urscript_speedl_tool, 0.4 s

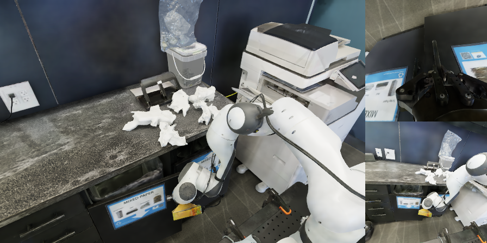R -24 1057 679, -14 87 47, -96 -1 -26, 14. Camera 737, 0 62 78, 100 -1 0

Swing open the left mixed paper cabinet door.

speedl(in_tool([0.059, -0.002, -0.036, 0.05, 0.03, 0.10]), a=5)
rq_move(111)
